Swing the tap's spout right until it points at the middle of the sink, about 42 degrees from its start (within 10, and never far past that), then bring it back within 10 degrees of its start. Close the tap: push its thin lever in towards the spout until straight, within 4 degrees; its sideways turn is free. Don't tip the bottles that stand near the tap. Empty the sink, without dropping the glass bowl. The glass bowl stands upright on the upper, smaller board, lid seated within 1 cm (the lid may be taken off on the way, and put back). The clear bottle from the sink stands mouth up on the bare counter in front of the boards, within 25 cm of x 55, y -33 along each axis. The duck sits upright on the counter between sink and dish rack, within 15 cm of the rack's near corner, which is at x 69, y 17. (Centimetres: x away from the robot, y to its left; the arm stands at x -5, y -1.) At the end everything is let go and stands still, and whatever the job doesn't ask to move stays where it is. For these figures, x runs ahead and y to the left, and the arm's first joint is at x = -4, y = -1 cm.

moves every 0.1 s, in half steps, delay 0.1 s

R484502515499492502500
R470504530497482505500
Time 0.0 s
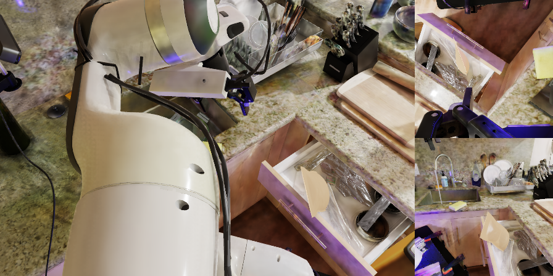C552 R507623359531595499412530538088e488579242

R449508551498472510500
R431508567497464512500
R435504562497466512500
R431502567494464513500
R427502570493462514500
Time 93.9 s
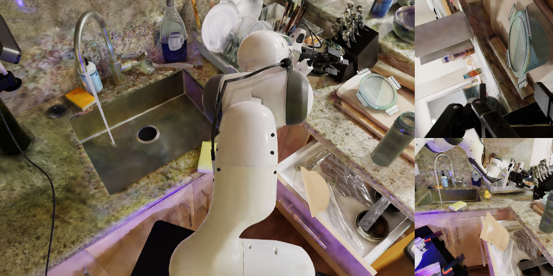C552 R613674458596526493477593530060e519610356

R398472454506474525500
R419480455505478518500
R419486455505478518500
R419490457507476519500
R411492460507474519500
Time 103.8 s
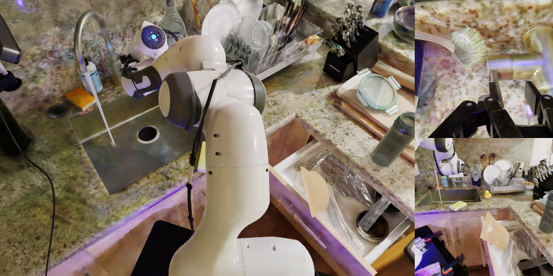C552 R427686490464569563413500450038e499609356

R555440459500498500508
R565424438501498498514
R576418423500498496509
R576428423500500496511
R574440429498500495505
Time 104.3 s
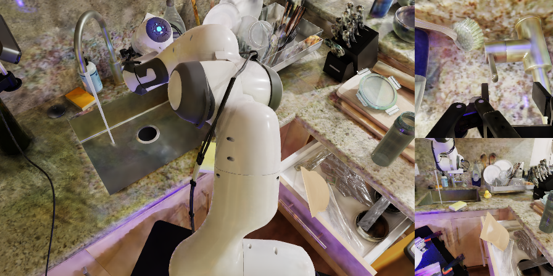C552 R431674483462568562414498449055e505599350

R559464450
R546484473
R536498490
R528504502
R524502509
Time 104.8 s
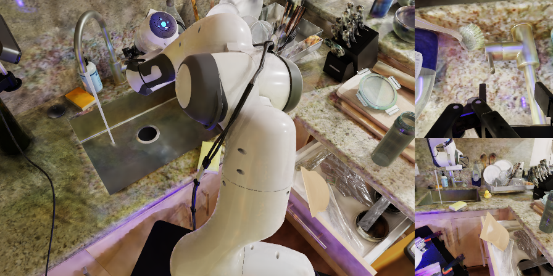C552 R436668474463570562414500449060e509589342

R524498514
R523494513
R515496511
R506498507
R498500504
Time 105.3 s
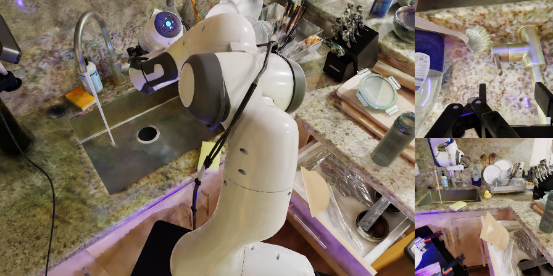C552 R440668475464570562414500450060e510589342

R495500502
R495500502
R496502503
hold
hold
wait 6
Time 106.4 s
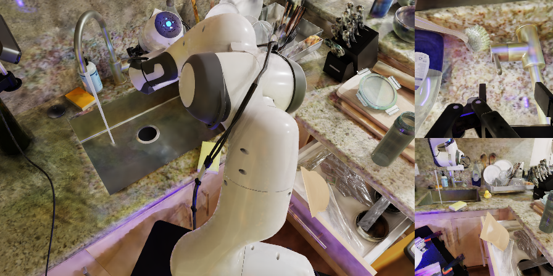C552 R440668475463569562414500449060e510589342

hold
hold
hold
hold
hold
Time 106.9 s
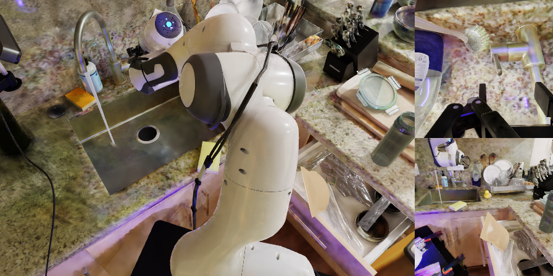C552 R440668475463569562414499449060e510589342

hold
hold
hold
hold
hold
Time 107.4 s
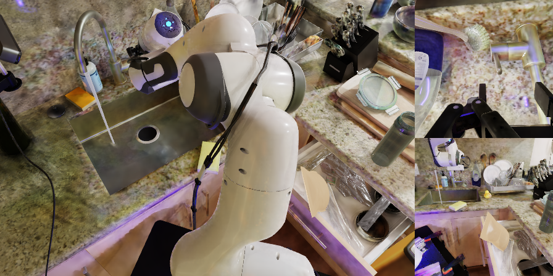C552 R439668476463569562414499449060e510589342

hold
hold
hold
hold
hold
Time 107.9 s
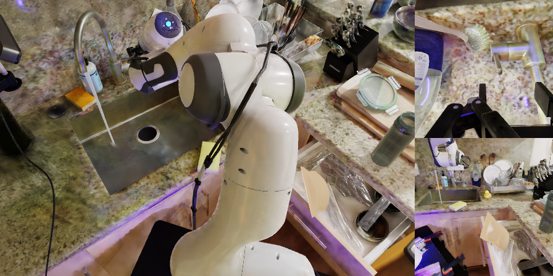C552 R440668476463569562414500449060e510589342

done
